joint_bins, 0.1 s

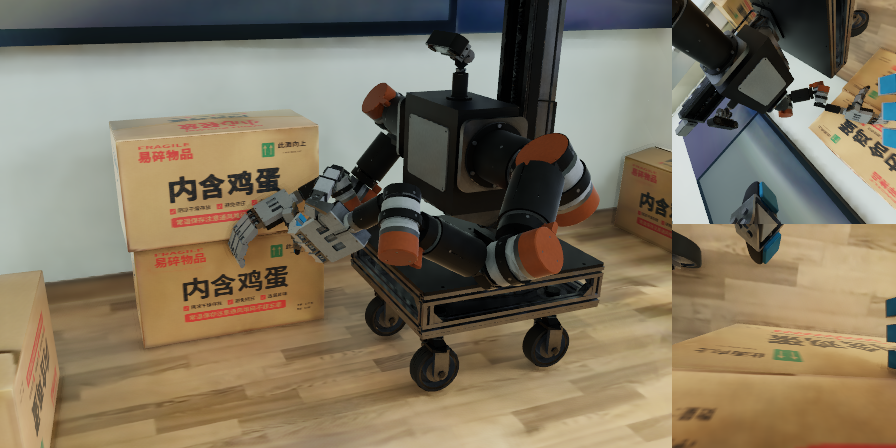R joints 128 -85 20 91 -24 -78 -120, 451 -266 317, -32 -16 -93, -83 53 19, 142, tips -101 -33 150, -164 -200 127, -135 -220 124, -108 -240 120. L joints -143 -51 -81 69 -90 -95 118, 478 313 679, -65 -67 35, 1 -48 -88, 143, tips -104 35 147, -156 203 128, -126 220 127, -94 233 128. Camera 938 1619 1111, -32 -88 -34, -94 34 0

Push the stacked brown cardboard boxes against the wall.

128 130 129 129 128 129 129 255 128 128 128 128 128 128 128 128 128 128 128 128 128 128 128 128 128 128 128 254 128 128 128 128 128 128 128 128 128 128 128 128
